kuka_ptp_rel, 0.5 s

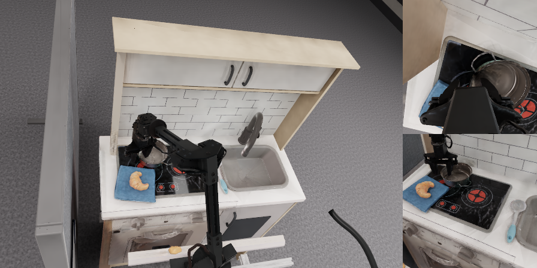R joints 22 33 -3 3 60 -1, 361 142 36, -1 0 -100, 37 -93 0, 33. Camera -212 268 855, 60 -31 -74, -18 -95 25

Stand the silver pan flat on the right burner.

PTP_REL {A1 -0.66, A2 -1.71, A3 -0.93, A4 -0.45, A5 3.19, A6 -0.32}
GRIP(0.0)
